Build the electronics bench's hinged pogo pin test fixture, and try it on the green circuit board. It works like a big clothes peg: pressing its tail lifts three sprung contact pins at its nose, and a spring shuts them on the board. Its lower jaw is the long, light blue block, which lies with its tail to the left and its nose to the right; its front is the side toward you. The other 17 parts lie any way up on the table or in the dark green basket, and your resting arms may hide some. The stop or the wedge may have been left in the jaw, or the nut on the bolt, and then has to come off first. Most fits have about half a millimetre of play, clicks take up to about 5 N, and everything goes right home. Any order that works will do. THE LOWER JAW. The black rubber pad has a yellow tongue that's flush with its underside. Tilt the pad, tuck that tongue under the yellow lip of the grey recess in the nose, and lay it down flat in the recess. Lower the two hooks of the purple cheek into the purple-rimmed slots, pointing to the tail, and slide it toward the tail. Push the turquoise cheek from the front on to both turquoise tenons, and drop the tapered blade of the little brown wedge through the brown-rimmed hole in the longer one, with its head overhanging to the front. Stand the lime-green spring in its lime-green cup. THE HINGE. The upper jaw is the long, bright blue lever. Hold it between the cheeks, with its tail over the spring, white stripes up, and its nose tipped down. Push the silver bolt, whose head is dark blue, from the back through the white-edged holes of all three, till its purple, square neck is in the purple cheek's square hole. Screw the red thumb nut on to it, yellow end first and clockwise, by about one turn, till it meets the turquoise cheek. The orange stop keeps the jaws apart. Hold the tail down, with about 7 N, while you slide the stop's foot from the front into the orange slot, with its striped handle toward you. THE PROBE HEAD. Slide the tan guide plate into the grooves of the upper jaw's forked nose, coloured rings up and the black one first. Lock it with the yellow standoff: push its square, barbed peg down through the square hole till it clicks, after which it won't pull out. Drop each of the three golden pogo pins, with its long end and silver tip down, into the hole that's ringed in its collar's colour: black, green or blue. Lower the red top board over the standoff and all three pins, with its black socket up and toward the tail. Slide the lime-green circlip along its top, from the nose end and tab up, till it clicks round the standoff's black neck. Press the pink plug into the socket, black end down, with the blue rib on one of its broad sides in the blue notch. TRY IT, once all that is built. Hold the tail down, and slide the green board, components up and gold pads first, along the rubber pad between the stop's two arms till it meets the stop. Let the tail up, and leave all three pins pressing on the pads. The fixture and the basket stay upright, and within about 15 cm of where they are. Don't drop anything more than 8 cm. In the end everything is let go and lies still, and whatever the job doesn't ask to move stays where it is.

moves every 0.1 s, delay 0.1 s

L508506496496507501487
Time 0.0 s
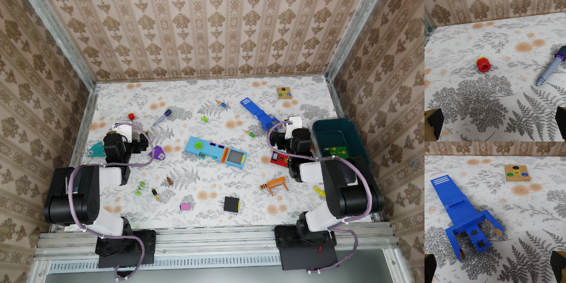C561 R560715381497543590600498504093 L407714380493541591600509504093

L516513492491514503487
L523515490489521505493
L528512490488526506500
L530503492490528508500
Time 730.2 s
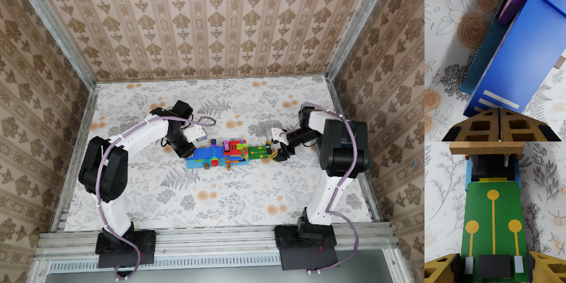C561 R542725362428569495494501600053 L466720357523597500555487417000

L484532487494500509500
L483532486493500510500
L482533484492500510500
L482532484492500511500
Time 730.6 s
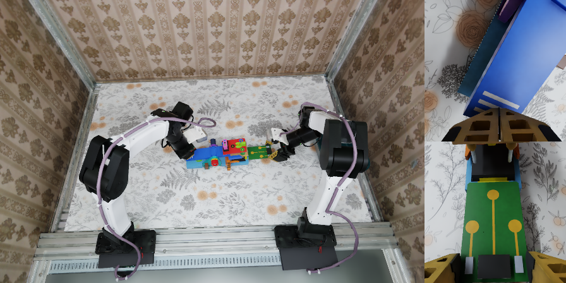C561 R542725362428569495494501600053 L465722356523597500555487418000

L482531484492500510500
L482530483493500510500
L483530483493500510500
L483530483492500510500
L483530484492500510500
L483530484493500510500
L483530484493500510500
L483530484493500510500
R498500502 L483530484493500510500
R496500503501501499490 L483530484493500510500
R494500503 L483530484493500510500
R491500503 L483530484493500510500
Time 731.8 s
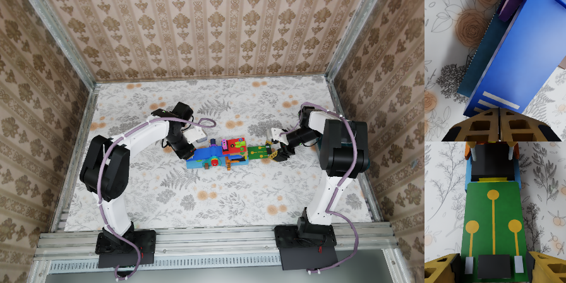C561 R542725363428569496494500600053 L465722356523597500555487418000

R490500501 L483530484493500510500
R491501500 L483530484493500510500
R491502499 L483530484493500510500
R491503498 L483530484493500510500
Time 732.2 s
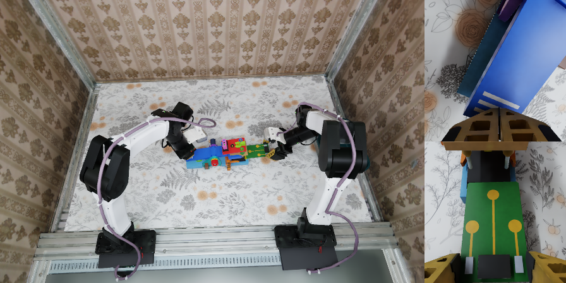C561 R539724364428570497493498600053 L465722356523597500555487418000

R490504496 L483530484493500510500
R490504495 L483530484493500510500
R490503496 L483530484493500510500
R490503497 L483530484493500510500
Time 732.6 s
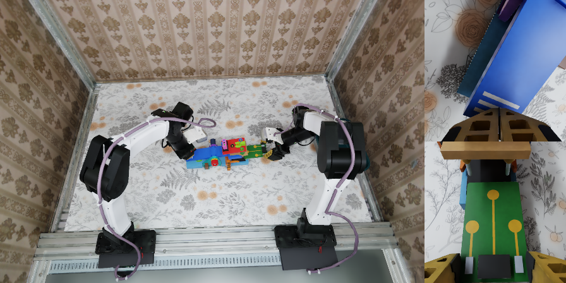C561 R537725363428570496493498600053 L465722356523597500555487418000

R490503497498501500490 L483530484493500510500
R490503495 L483530484493500510500
R493503496 L483530484493500510500
R495503496 L483530484492500510500
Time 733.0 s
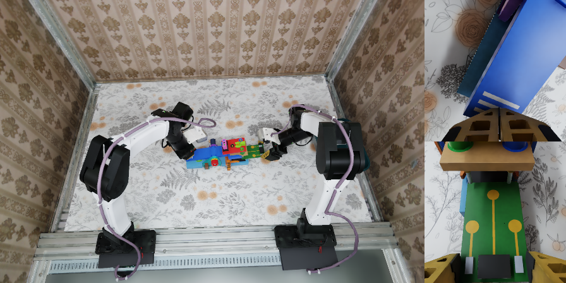C561 R534725363429570496492499600053 L465722356523597500555487418000

R497503497 L483530484493500510500
R497502497 L483530484493500510500
R498502497 L483530484493500510500
R497502497 L483530484493500510500
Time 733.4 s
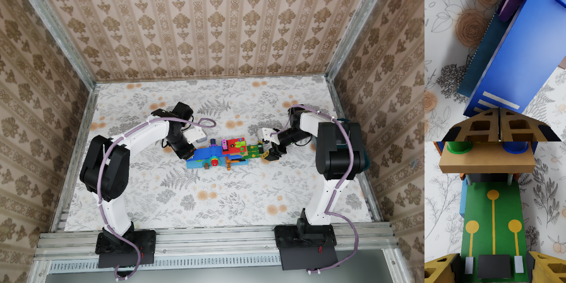C561 R534725363429570496493499600053 L465722356523597500555487418000

R498502497 L483530484493500510500
R498501498 L483530484493500510500
R499500500 L483530483492500510500
L483530484493500510500
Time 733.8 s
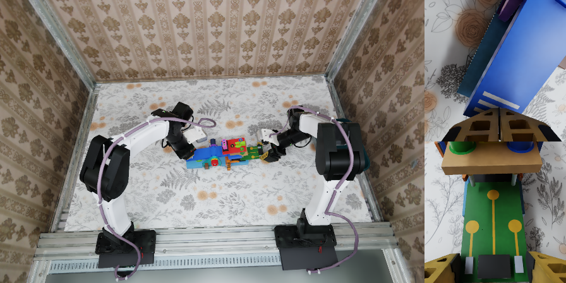C561 R534726362429570496494500600053 L465722356523597500555487418000

L483530484493500510500
L483530484493500510500
L483530484493500510500
L483530484493500510500
R498500500 L483530484493500510500
R497500500 L483530484493500510500
R497501500 L483530483492500510500
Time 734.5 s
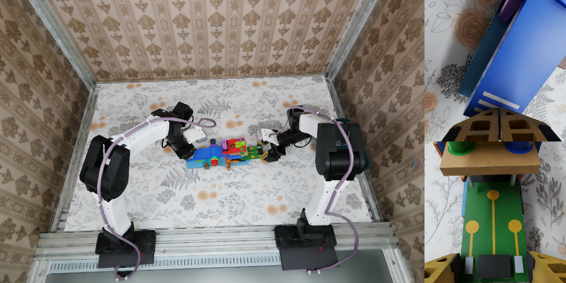C561 R533726362429570496494500600053 L465722356523597500555487418000

R497501499 L483530484493500510500
R498502499 L483530484493500510500
R498501498 L483530484493500510500
L483530484493500510500
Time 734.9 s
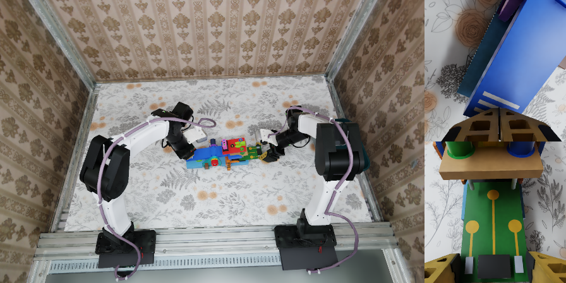C561 R533726362429570496494500600053 L465722356523597500555487418000

R498501500 L483530484493500510500
R497501501 L483530484493500510500
R496501501 L483530484493500510500
R496501501 L483530484493500510500
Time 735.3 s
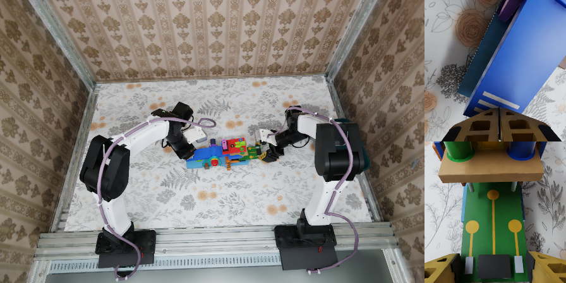C561 R532726362429570496494500600053 L465722356523597500555487418000

R496501500 L483530484492500510500
R496501500 L483530484493500510500
R496501499 L483530483493500510500
R496501499 L483530484493500510500
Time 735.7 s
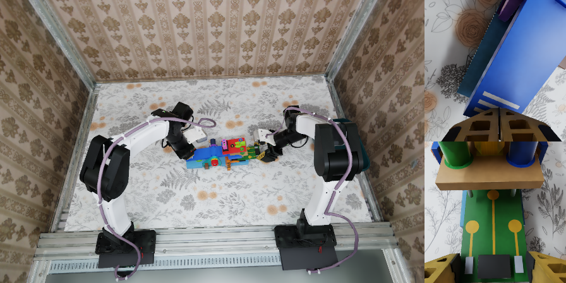C561 R530726362429570496494500600053 L465722356523597500555487418000

R495501499 L483530484493500510500
R496501499 L483530484493500510500
R497501499 L483530484493500510500
L483530484493500510500
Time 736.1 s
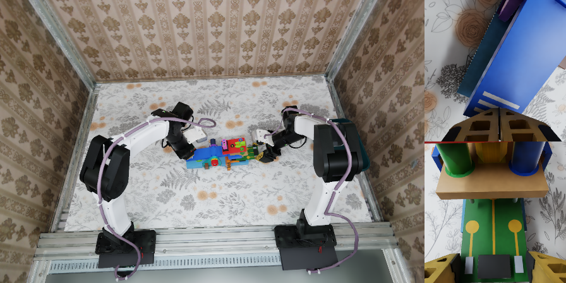C561 R529726362428570496494500600053 L465722356523597500555487418000

L483530484493500510500
L483530484493500510500
L483530484493500510500
L483530484493500510500
L483530483492500510500
L483530484493500510500
R499500501500500500508 L483530484493500510500
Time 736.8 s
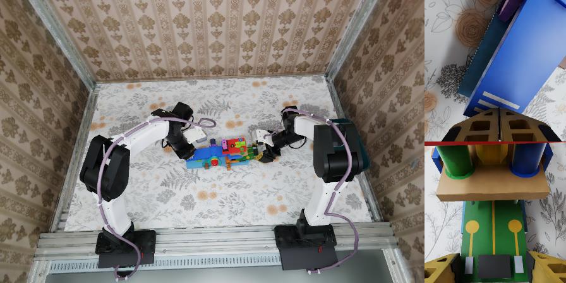C561 R529726362428570496494500600053 L465722356523597500555487418000

L483530484493500510500
R498501502 L483530484493500510500
R498501502 L483530484493500510500
R497501502 L483530484493500510500
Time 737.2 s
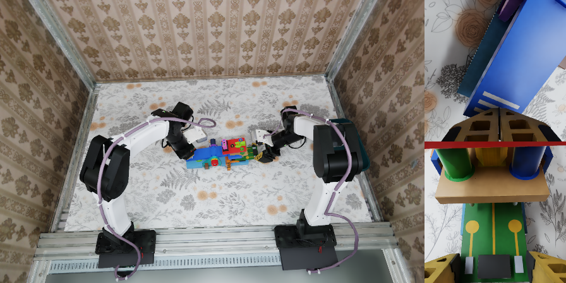C561 R528726362428570496494500600054 L465722356523597500555487418000

R496501502 L483530484493500510500
R495501502 L483530484493500510500
R495501501 L483530483492500510500
R495501501 L483530484493500510500
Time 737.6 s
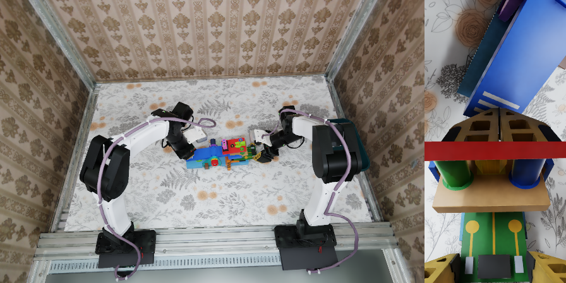C561 R527726362428570496494500600054 L465722356523597500555487418000

R496501501 L483530484493500510500
R496501501 L483530484493500510500
R495501501 L483530484493500510500
R495501501 L483530484493500510500
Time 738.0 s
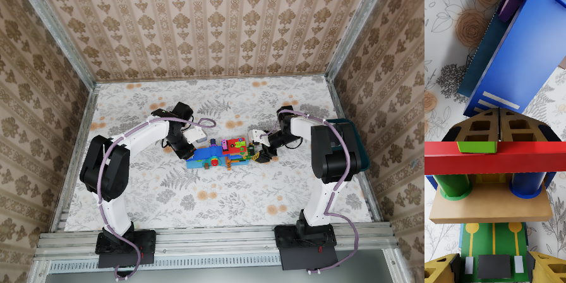C561 R525726362428569495494500600054 L465722356523597500555487418000

R495500501 L483530484493500510500
R495500500 L483530484493500510500
R495500500 L483530484493500510500
R497500500 L483530484493500510500
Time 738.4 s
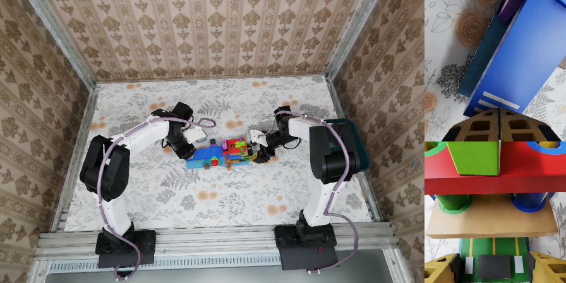C561 R523726361428569495494500600054 L465722356523597500555487418000

L483530484493500510500
L483530484493500510500
L483530484493500510500
L483530484493500510500
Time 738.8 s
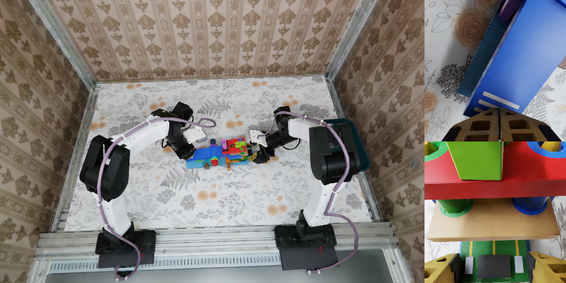C561 R523726361428569496495501600054 L465722356523597500555487418000

L483530484493500510500
L483530484493500510500
L483530484492500510500
L483530484493500510500
L483530484493500510500
R500500501500500502500 L483530484493500510500
R501500501501500503500 L483530484493500510500
R501501502501500504500 L483530483493500510500
R501501502501500505500 L483530484493500510500
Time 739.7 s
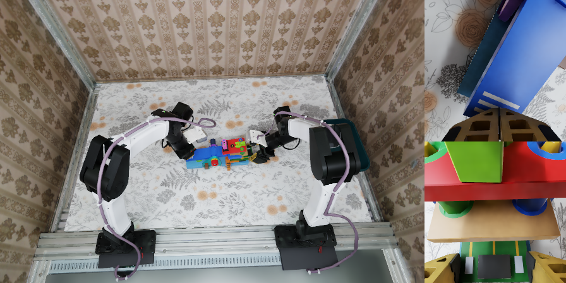C561 R523726361428570496495500600054 L465722356523597500555487418000

R501502502501500505500 L483530484492500510500
R502504501500500506500 L483530484493500510500
R502503502500500505500 L483530484493500510500
R501503502500499505500 L483530484493500510500
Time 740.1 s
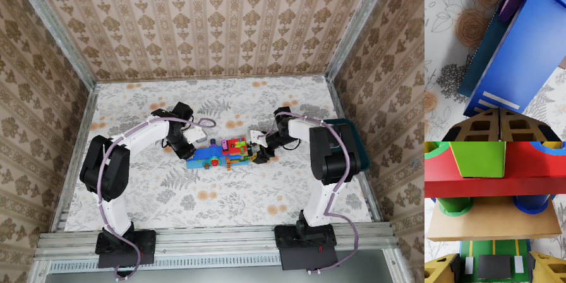C561 R523726361428569496495500600054 L465722356523597500555487418000

R501503502500499505500 L483530484493500510500
R501503502500499505500 L483530484493500510500
R501503502500499505500 L483530484493500510500
R502503502500500505500 L483530484493500510500
R500503501499499504500 L483530484493500510500
R500502500499500503500 L483530484493500510500
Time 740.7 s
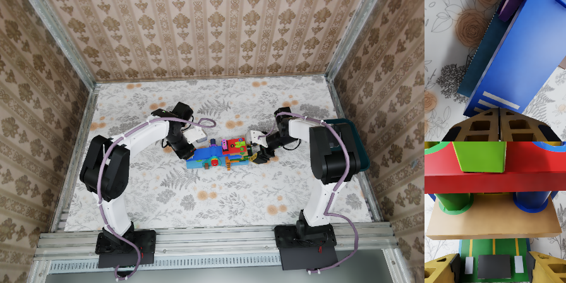C561 R523727361426567496494500600054 L465722356523597500555487418000

L483530484493500510500
L483530484493500510500
L483530484493500510500
L483530484493500510500
L491517491496500505500
L498504497499500501500
L500500499500500500500
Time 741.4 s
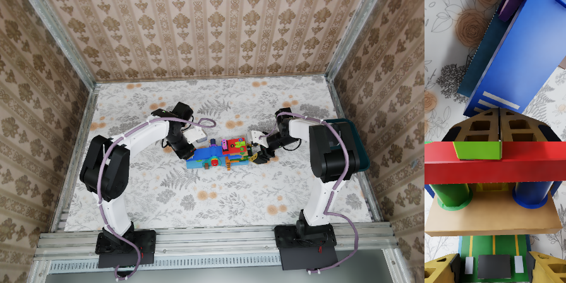C561 R523727361425566496494500600054 L465722356523597500555487418000

L500496501501500500500
L501494502502500499500
L501493502503500499500
L501492500
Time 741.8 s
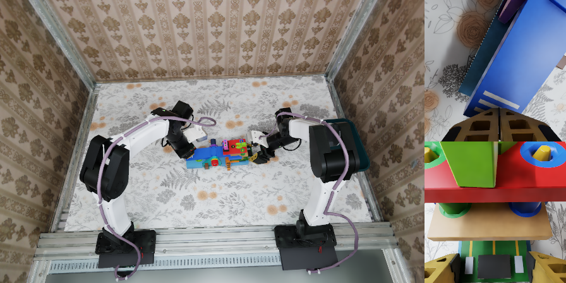C561 R523727361425566496494500600054 L466720357523597500555487418000

L500490499
L500488499
L501486500
L500484498
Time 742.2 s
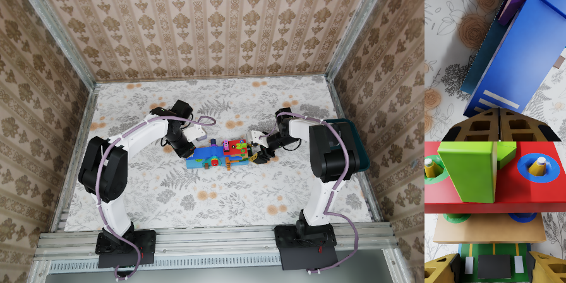C561 R523727361425566496494500600054 L466718357523597501555487418000

L498483497500500501500
L498480497501500501500
L500475500502500500500
L500481499
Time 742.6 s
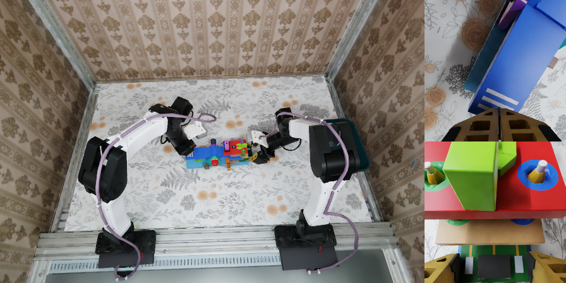C561 R523727361425566496494500600054 L466715358524597501555487417000

L499486497
L497490495
L498491495
L498491496
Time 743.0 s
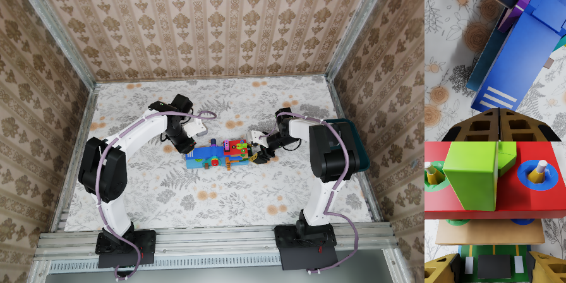C561 R523727361425566496494500600054 L466713358523597501555487417000

L498491497
L499492498
L499494498
L499498499
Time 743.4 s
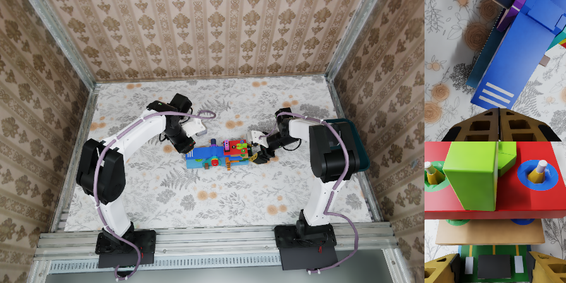C561 R523727361425566496494500600054 L466711358524597502555488417000

hold
hold
hold
hold
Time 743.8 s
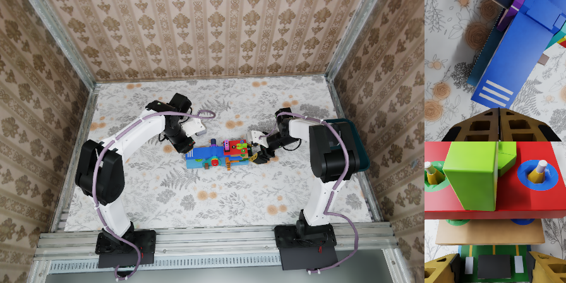C561 R523727361425566496494500600054 L466711358524597503555489417000

hold
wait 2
R503501501500501499490
R506503501500502497490
R506503501499501497514
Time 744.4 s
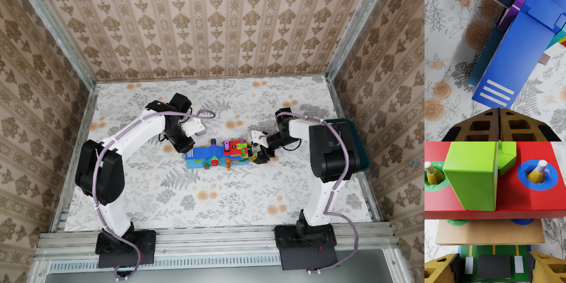C561 R523727361425566496494500600053 L466711358524597503555489417000

R506503501499501497512
R506503501500501497509
R506503500499501497500
R510497497498501498500
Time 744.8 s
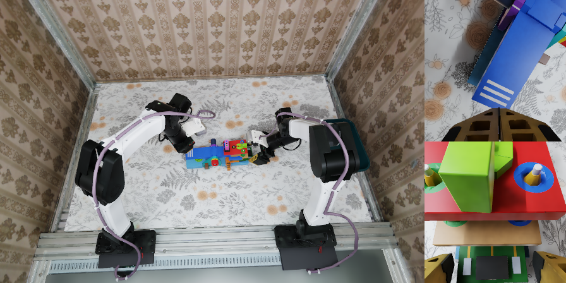C561 R523727362425566496494499600065 L466711358524597503555489417000

R515491493496500498500
R518486496498500499500
R517481500501499499500
R511483501
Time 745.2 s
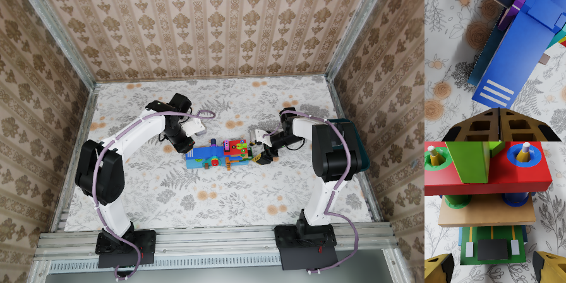C561 R528726362425566497497501600065 L466711358524597503555489417000

R506486498
R502488496
R502489496
R502489497
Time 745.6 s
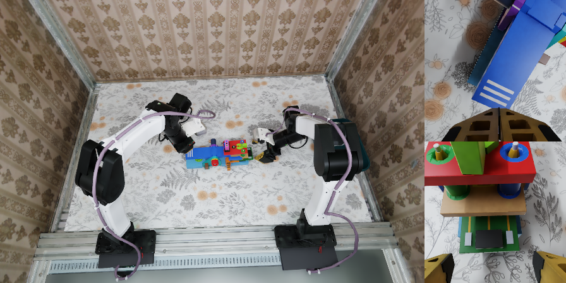C561 R529725362425566497496501600065 L466711358524597503555489417000

R502489498
R502490499
R501492500
R501496500
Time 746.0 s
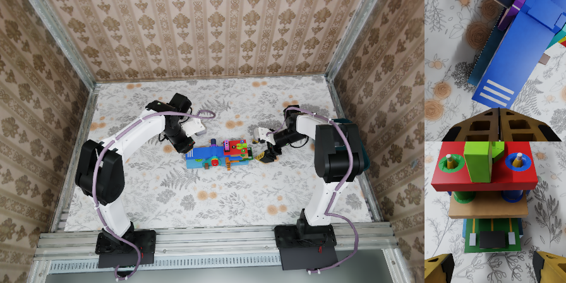C561 R529722362425566496495499600065 L466711358524597503555489417000

hold
hold
hold
hold
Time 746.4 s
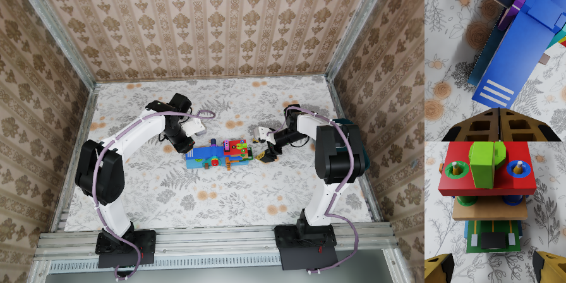C561 R529722362425566496495500600065 L466711358523597503555489417000

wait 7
R505491496498500500500 L496490496498500501500
R509482492496499500500 L492480492496500502500
R512474492496499500500 L492469492497500502500
R513469491497499500500 L493460495
R512470494499499500500 L495457501502500499500
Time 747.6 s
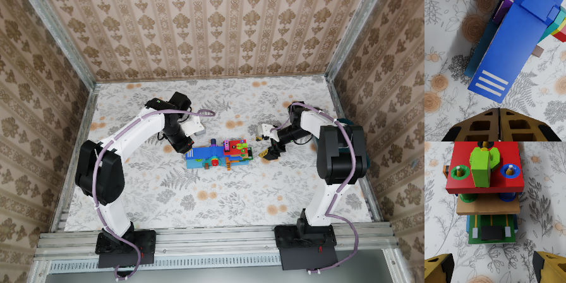C561 R533716363425566497496500600065 L465706356522598500555487418000

R512471497501499500500 L495455505504500498500
R507481497 L495464504503500498500
R503490494 L495475501
R499497492 L495485498
